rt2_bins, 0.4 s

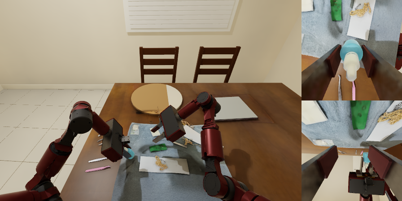R 542 -19 98, -9 70 -71, -99 -12 0, 56. L 459 106 87, 2 -43 -90, -99 -15 5, 34. Base. Camera 91 0 662, 79 0 -61, -1 -100 -1

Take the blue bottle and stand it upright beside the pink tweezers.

0 128 128 128 128 128 128 101 65 224 105 206 137 138 255 128 128 128
